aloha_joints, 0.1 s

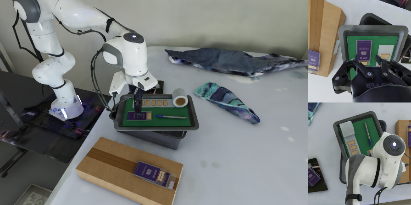R joints -1 1 -11 -118 2 119 -33, 543 -106 156, -1 3 -100, -32 95 3, 68. Camera 805 -671 714, -25 73 -64, 95 32 0
[-0.013, 0.022, -0.190, -2.063, 0.037, 2.085, -0.573, 0.77]

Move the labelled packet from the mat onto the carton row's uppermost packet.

[-0.014, 0.023, -0.192, -2.081, 0.004, 2.123, -0.560, 0.77]
